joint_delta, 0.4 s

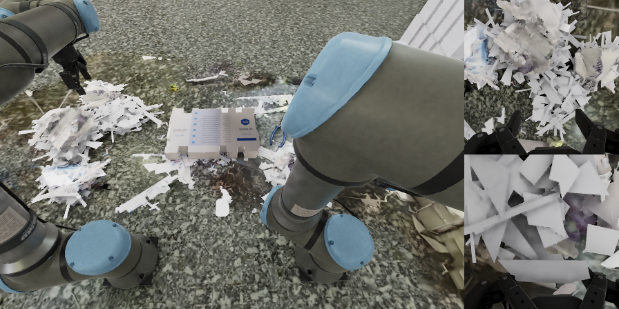R joints 55 -95 150 -145 -91 -152, 310 -349 7, 0 0 -100, 89 45 0, 88. L joints 100 -74 87 -102 -91 -89, 562 516 223, 0 0 -100, 99 14 0, 88. Camera -117 -14 744, 57 -1 -82, -2 -100 0

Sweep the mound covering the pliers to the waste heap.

R506467525506497541500 L521483510506501559500
